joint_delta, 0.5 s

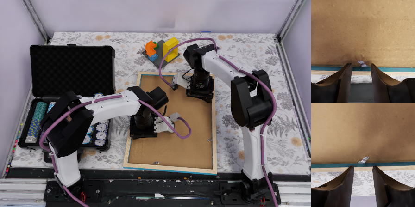R joints 23 122 98 -68 3 -59, 364 -186 54, -2 -5 -100, 99 -13 -1, 32. L joints -48 106 69 -53 2 42, 215 94 29, -1 -3 -100, -100 1 1, 31. Camera -186 -5 929, 51 3 -86, 2 -100 -2

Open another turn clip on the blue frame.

R497510460546495502501 L494500479522502499501
